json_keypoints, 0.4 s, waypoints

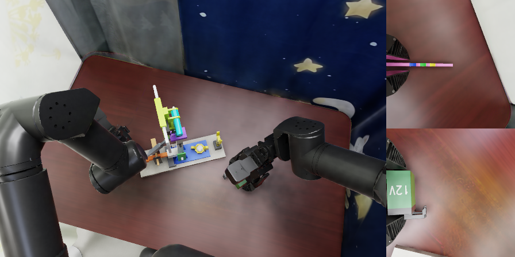R 374 -78 21, -24 20 -95, 66 75 -1, 62. L 405 375 21, 32 52 -79, 85 -53 0, 16. Camera 148 14 969, 35 9 -93, 26 -97 0
{"right": {"points": [402.7, -101.6, 134.8, 347.1, -108.4, 21.1, 401.6, -47.0, 20.4]}, "left": {"points": [366.9, 313.0, 115.9, 420.6, 365.9, 20.7, 389.9, 385.0, 20.9]}}

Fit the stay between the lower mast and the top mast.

{"right": {"points": [428.4, -123.8, 111.3, 348.2, -107.4, 14.2, 403.8, -46.2, 13.8]}, "left": {"points": [366.5, 314.0, 115.1, 413.6, 371.1, 20.1, 396.6, 381.7, 20.2]}}
